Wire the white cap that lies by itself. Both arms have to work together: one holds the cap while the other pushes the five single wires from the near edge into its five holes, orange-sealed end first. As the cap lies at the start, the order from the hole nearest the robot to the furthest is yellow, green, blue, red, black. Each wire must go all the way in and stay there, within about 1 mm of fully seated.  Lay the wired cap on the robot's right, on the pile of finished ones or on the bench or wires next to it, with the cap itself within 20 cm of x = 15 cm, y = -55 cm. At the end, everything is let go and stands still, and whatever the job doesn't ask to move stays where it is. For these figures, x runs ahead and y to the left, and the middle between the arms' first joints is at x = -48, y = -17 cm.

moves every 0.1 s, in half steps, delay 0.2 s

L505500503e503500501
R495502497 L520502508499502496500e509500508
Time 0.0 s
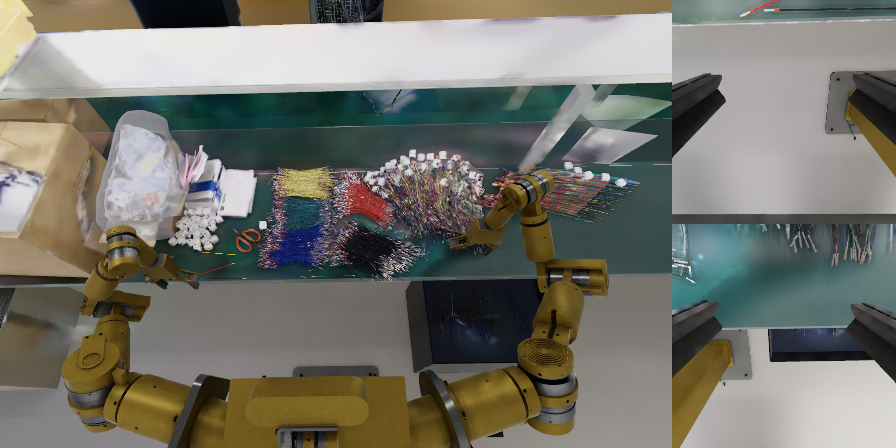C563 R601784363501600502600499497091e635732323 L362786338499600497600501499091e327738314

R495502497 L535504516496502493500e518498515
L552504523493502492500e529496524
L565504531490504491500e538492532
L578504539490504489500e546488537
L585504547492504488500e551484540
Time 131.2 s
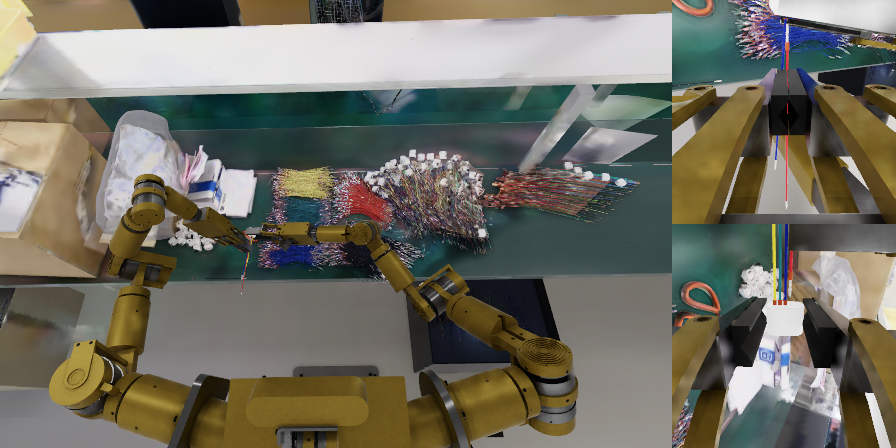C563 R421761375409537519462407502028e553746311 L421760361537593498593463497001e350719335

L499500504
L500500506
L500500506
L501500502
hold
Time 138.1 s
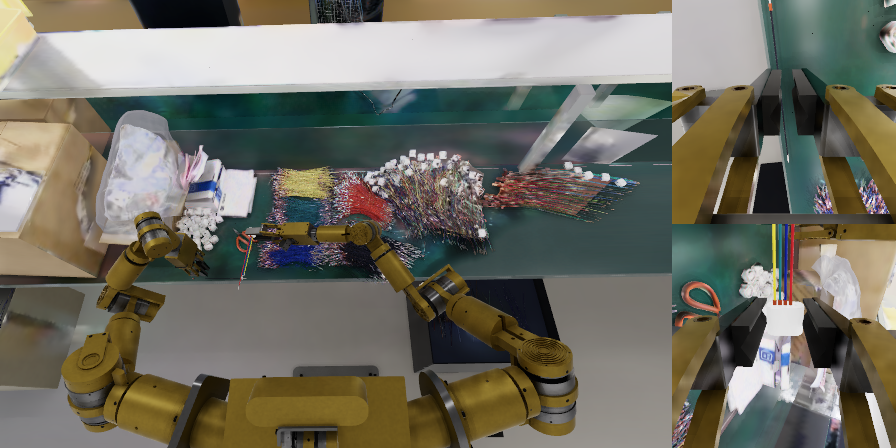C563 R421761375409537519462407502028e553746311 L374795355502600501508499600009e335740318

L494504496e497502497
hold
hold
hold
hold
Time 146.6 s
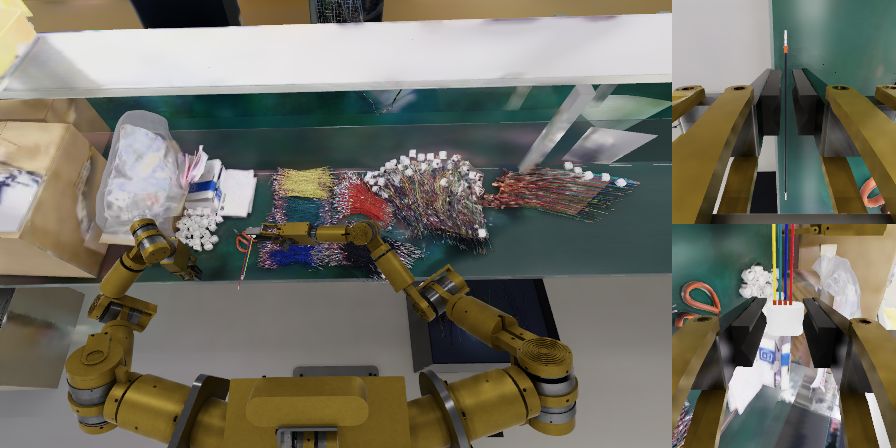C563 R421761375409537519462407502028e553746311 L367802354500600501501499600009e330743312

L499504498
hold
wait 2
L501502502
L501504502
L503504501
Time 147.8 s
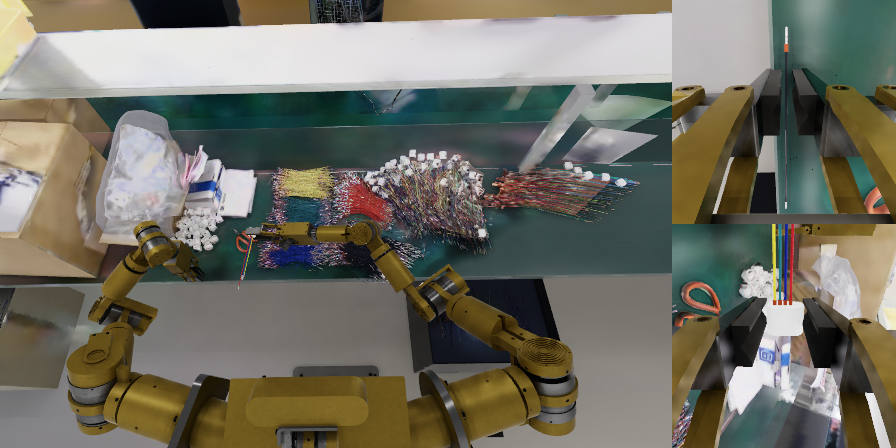C563 R421761375409537519462407502028e553746311 L367805354500600501500499600009e330745311

L500502500
L500504500
hold
L500504500
L501504502
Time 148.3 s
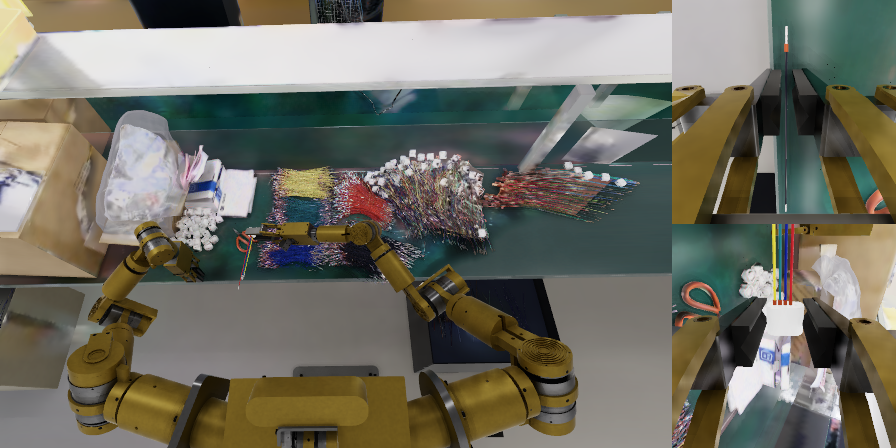C563 R421761375409537519462407502028e553746311 L367806354500600501500499600009e330745310

hold
L500504500
L500506500
L500500500
L500500500
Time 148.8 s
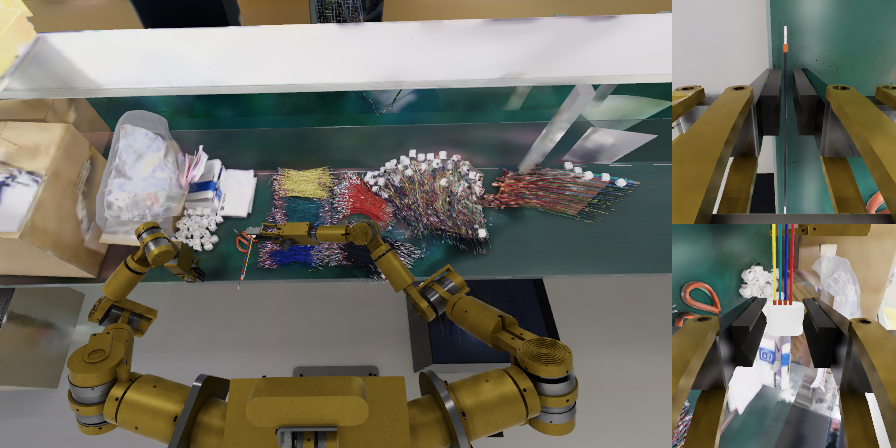C563 R421761375409537519462407502028e553746311 L367807354500600501500499600010e330745310

L500500500
L500498500
L502496499
hold
L500502500
L498504501
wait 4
L500500500500500500495
L500500500500500500495
L500500500500500500495
L504500501
hold
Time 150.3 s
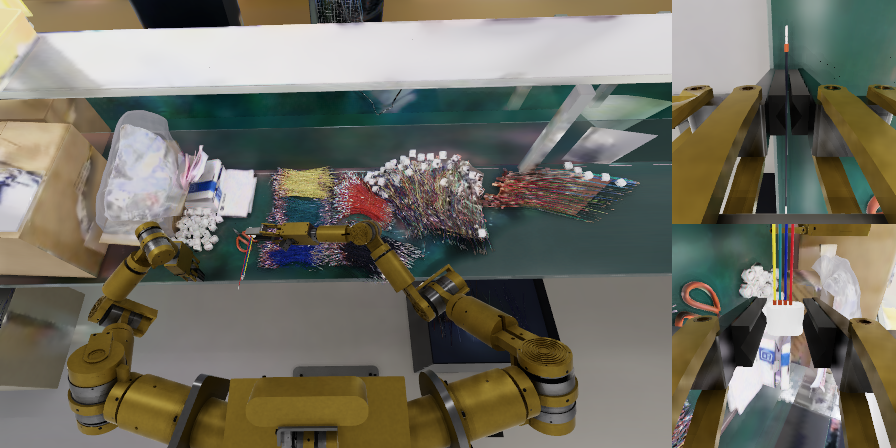C563 R421761375409537519462407502028e553746311 L367807354500600500501500600002e330745310

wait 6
L500466500
L500430500
L502448506
L503482508
hold
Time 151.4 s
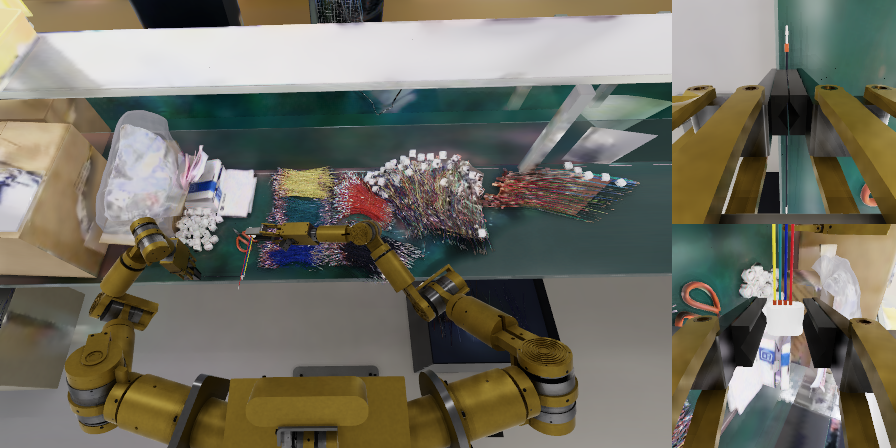C563 R421761375409537519462407502028e553746311 L367799354500600500500500600001e331743313

hold
L503498501500502500500e500500500
L514492504501510497500e504496505
L528484509502522493500e508492512
L541476514501532491500e513488519
L553468518503540489500e516482524
L562460521506548485500e518478528
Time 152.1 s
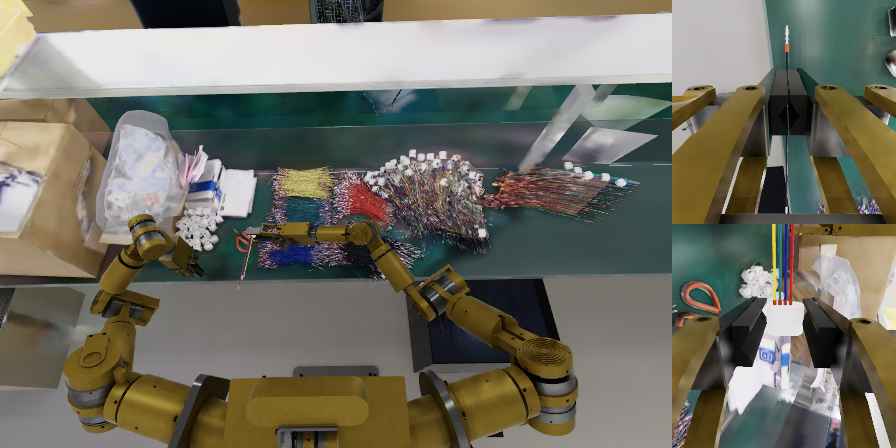C563 R421761375409537519462407502028e553746311 L371796355503600501512499599001e332741316

L568452521508554485500e521474531
L571446518509558484500e524470534
L575440517511562484500e526466533
L577434514512564485500e527462535
L576432513514562485500e527458535
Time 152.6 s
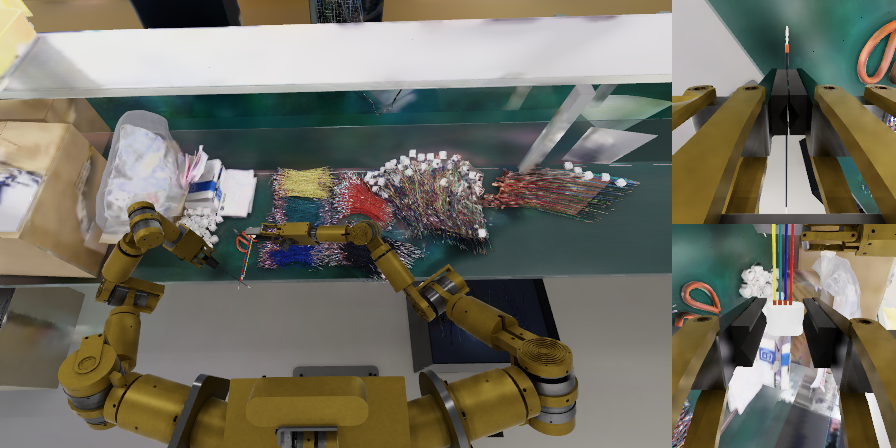C563 R421761375409537519462407502028e553746311 L388785359517599501558490580001e337735323

L573430509516562484500e525458532
L567430505516560486500e524460528
L562432502516554486500e523460526
L555438501515550489500e520462521
L546446497514544491500e516466518
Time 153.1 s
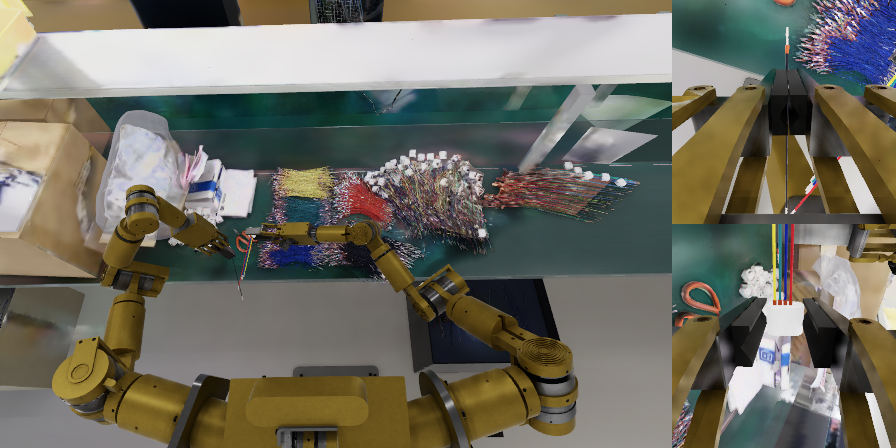C563 R421761375409537519462407502028e553746311 L406768361530595499590472532001e343725331

L537454496512534492500e513472513
L527466497510524492500e509482508
L515480499505514496500e506488504
L506490500e503494503
L503496501
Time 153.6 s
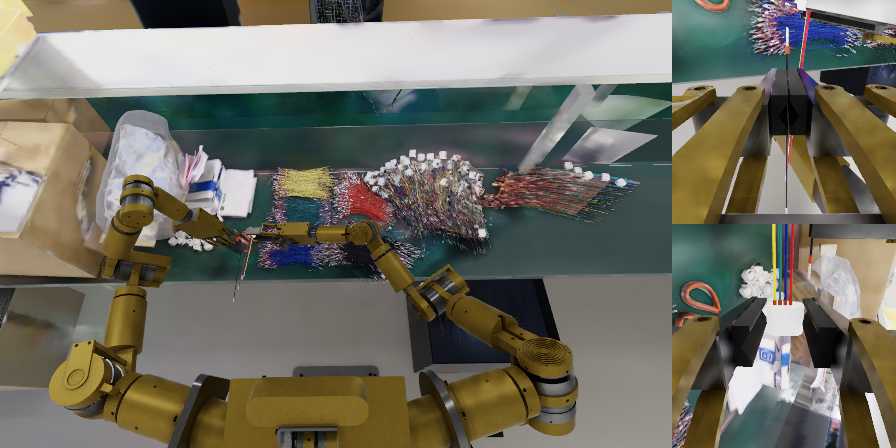C563 R421761375409537519462407502028e553746311 L416757360536593498593464498001e347718334

hold
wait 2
L504502501
L509504501
L509506501
L508506499
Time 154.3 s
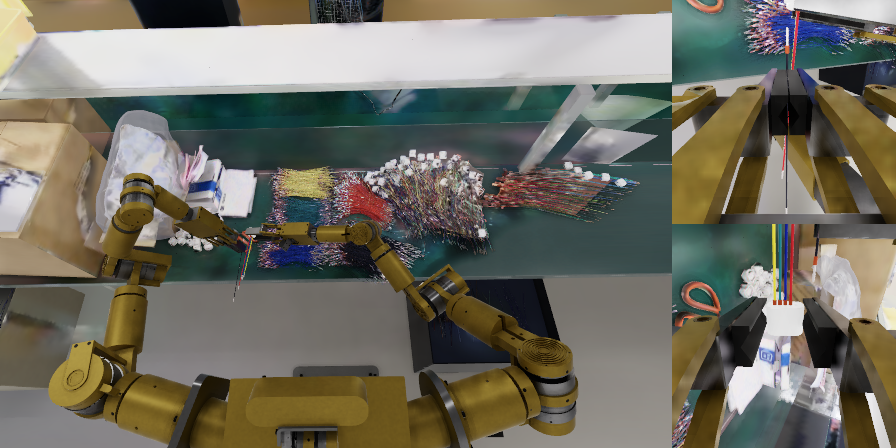C563 R421761375409537519462407502028e553746311 L417756360537593498593463497001e347717335

L508504499
L508504499
L506504500
L506504500
L506502500
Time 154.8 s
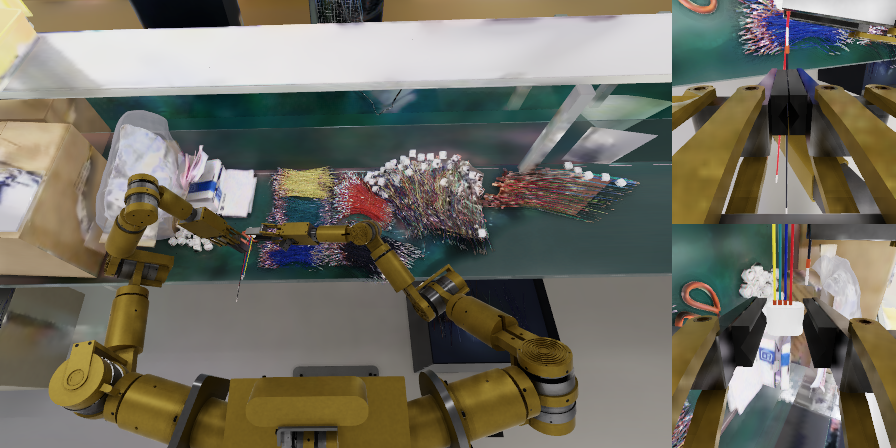C563 R421761375409537519462407502028e553746311 L419757360537593498593463496001e349718335

L504502501
L504502501
hold
L501502502
L501500504
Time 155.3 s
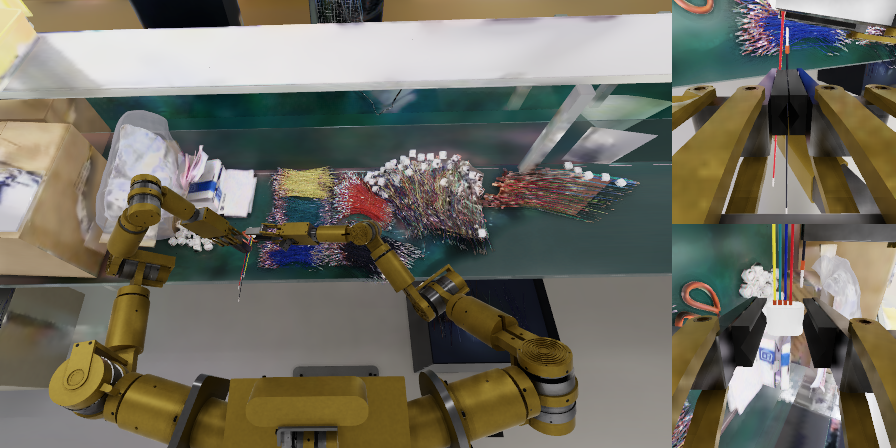C563 R421761375409537519462407502028e553746311 L420758360537593498593463496001e349718335

L501500504
L499500504
L499500504
L500500506
L500500506
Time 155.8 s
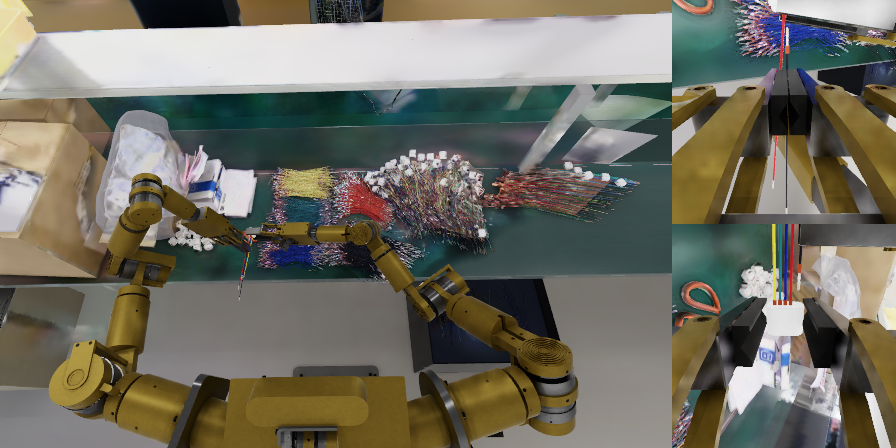C563 R421761375409537519462407502028e553746311 L420758361537593497593463497001e350718335

L499500504
hold
hold
hold
hold
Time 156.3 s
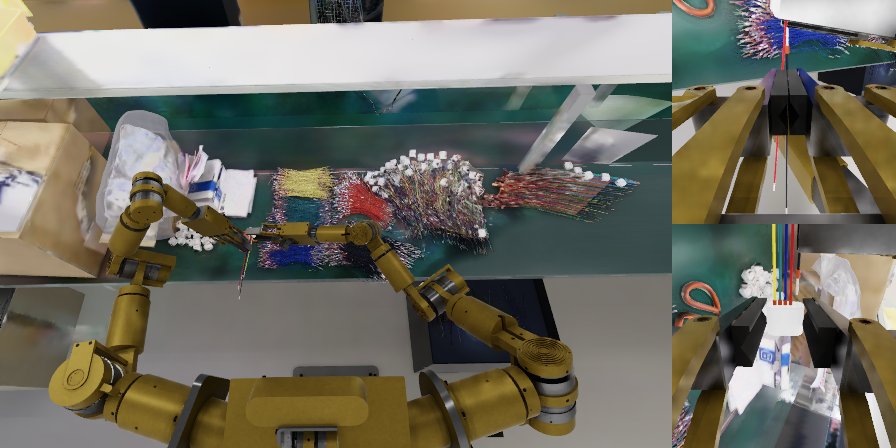C563 R421761375409537519462407502028e553746311 L420758361537593497593463497001e350718335

L501500502
L501500504
L501500504
L499500504
L500502506
L502502506
L501500504
hold
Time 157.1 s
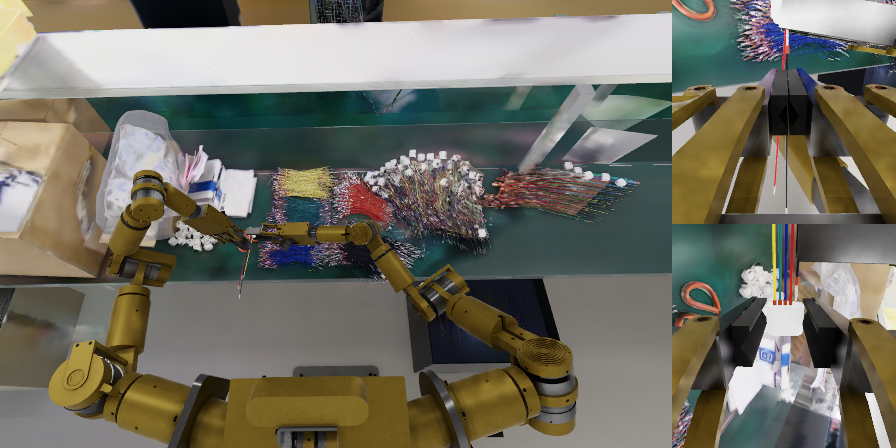C563 R421761375409537519462407502028e553746311 L420759363537593497593463497001e350718335

hold
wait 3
L499500503
L499500504
hold
L499500504
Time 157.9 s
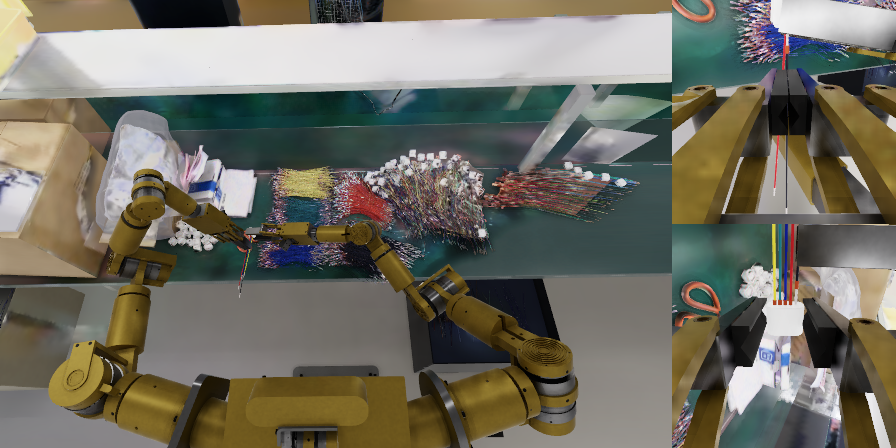C563 R421761375409537519462407502028e553746311 L420759363537593497593463497001e350717336

L499500504
L499500504
L500500506
L500500506
L501500504
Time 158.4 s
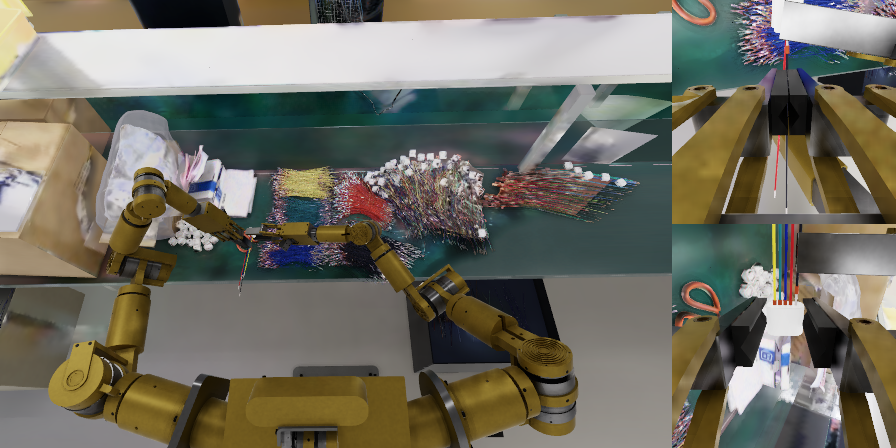C563 R421761375409537519462407502028e553746311 L420759364537593497593463497001e351717336

L501500504
L500500506
L500500506
L499500504
L499500504
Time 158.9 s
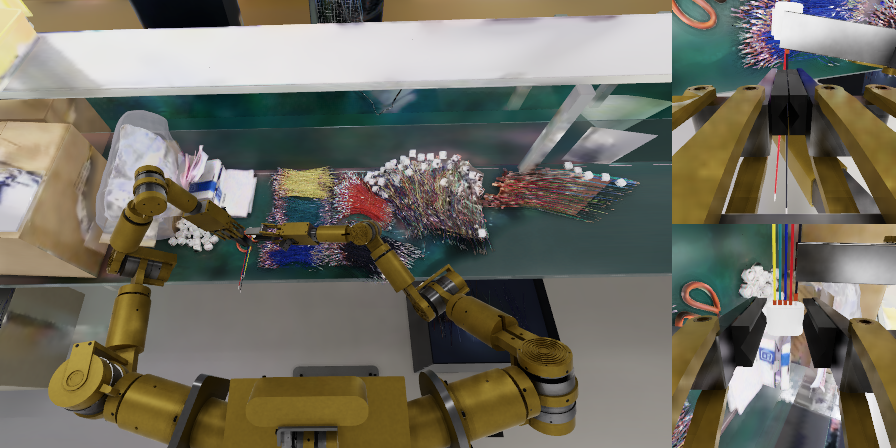C563 R421761375409537519462407502028e553746311 L420759366537593497593463497001e351717336

L502500506
L500500506
L499500504
L499500504
L500500506
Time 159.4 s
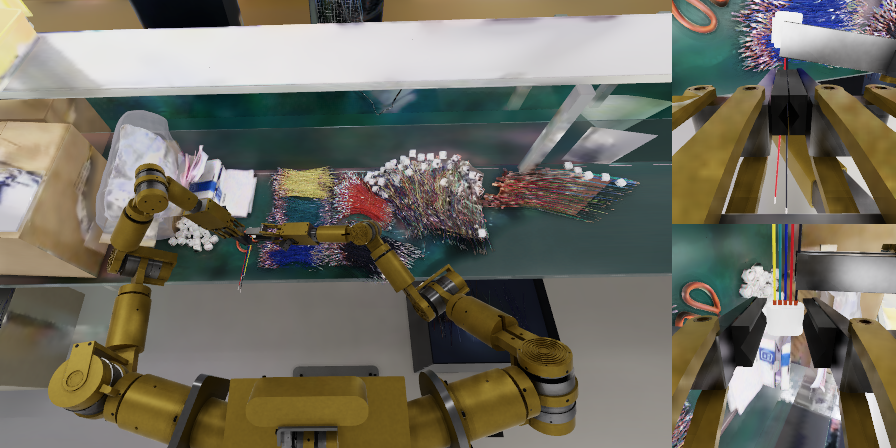C563 R421761375409537519462407502028e553746311 L420759367537593497593463496001e351716336

L500500506
L500500500
L500500500
hold
hold
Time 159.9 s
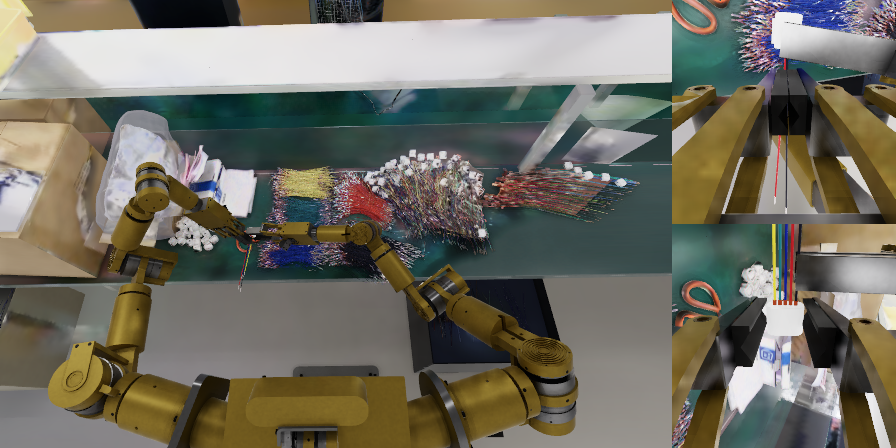C563 R421761375409537520462407502028e553746311 L421759367537593497593463496001e352716336

hold
L501500502500500500510
L500500500500500500510
L500500500500500500507
hold
hold
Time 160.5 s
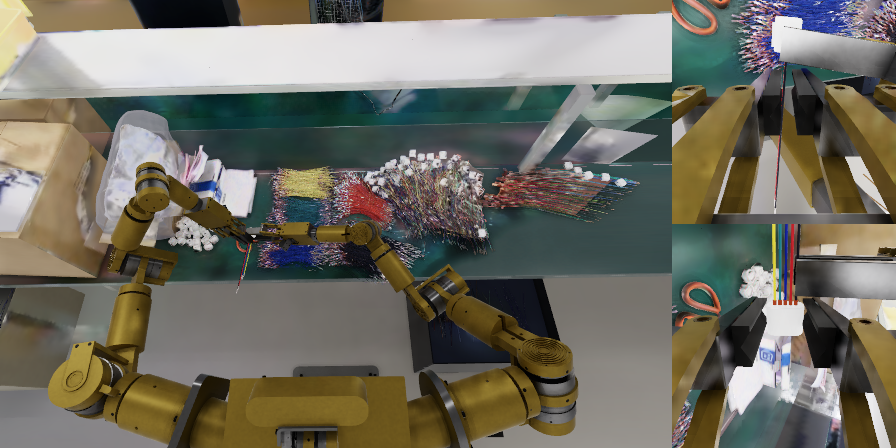C563 R421761375409537519462407502028e553746311 L421759368537593497593463497008e352716336

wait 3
L485468494
L472436486
L483410493
L496402501
L504438505
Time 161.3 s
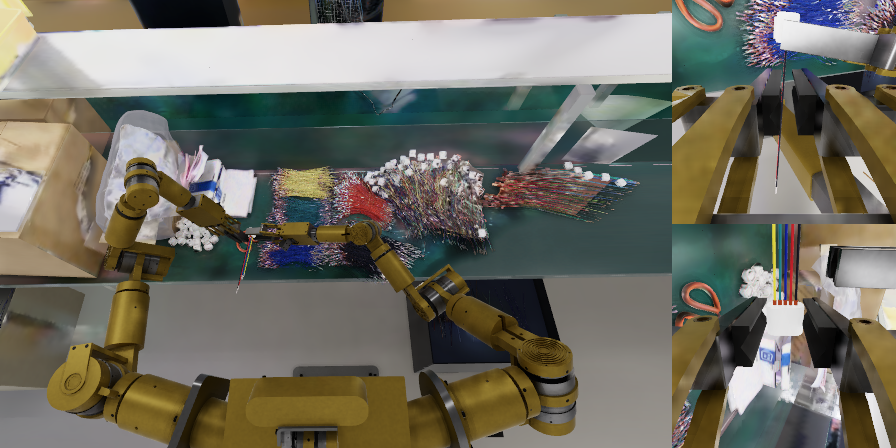C563 R421761375409537519462407502028e553746311 L417751366536593497593463497008e351711337

L503478503
hold
hold
R503502501e501498502
R511508503497500497490e506498506
R524516502489502493490e512498511
